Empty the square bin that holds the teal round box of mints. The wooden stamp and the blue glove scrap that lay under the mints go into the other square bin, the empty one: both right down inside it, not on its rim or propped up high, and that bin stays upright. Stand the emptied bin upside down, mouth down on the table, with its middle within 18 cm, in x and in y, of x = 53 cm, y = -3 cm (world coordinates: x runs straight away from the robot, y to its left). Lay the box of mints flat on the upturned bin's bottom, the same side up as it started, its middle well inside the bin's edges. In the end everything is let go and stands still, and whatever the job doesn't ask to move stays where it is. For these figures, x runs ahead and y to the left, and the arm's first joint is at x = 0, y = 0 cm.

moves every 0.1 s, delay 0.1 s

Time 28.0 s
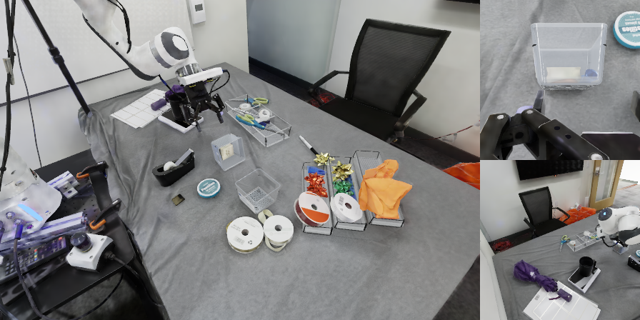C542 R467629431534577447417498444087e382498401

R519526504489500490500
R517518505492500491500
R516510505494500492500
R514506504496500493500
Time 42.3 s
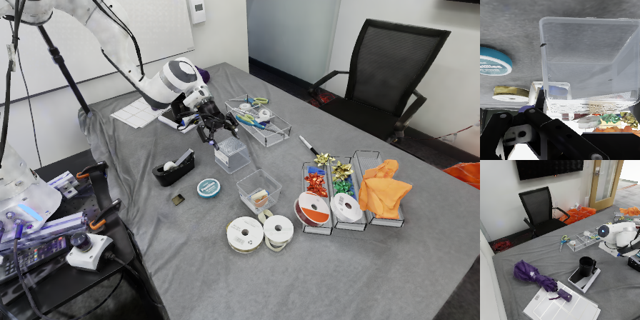C542 R481638418547562438579502561084e372515425

R497507501503501501490
R497507501503501501490e507497495
R497507501503501501490
R497506501
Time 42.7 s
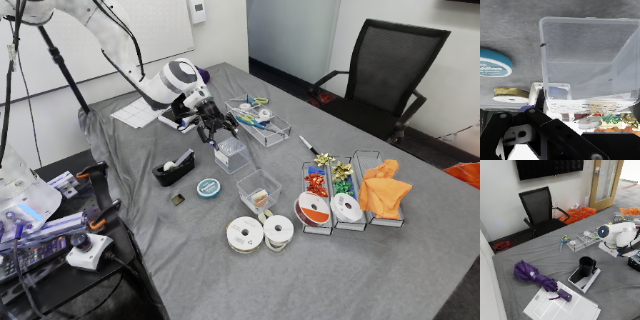C542 R481639418547563438579501561084e372515425

R498503501
hold
R498501501
R498501501
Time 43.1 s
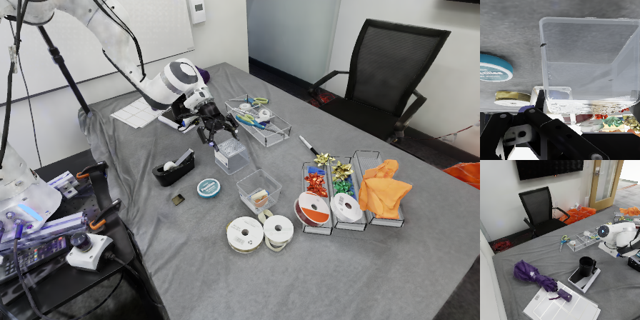C542 R481639418546564438580501560084e373515424

R498501501
R498501501
R498501500
R498501500
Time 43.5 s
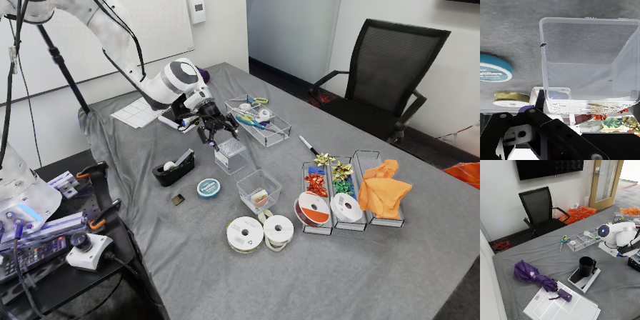C542 R481639419546564438580501560084e373515423

R498501500
R498501500
R498501500500500500514
R498501500
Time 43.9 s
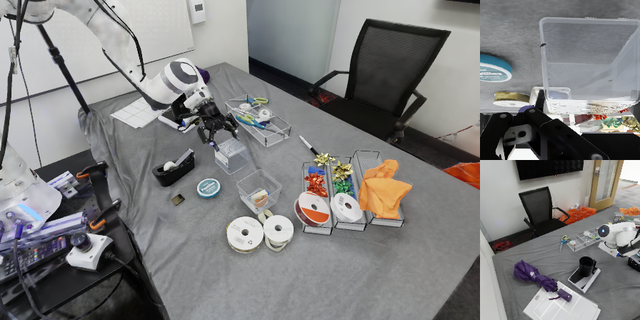C542 R481639419546564439580501560084e373515423

R497501500
R498499500
R497491503
R495484507
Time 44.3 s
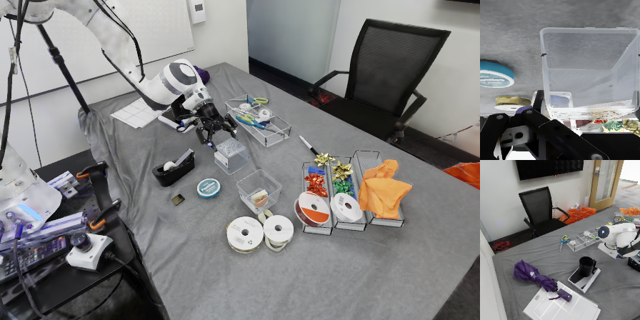C542 R480641420546565439580500560087e373514423

R491475509501503500500
R487467508503506500500
R485461496508514501500
R483459485514521502500
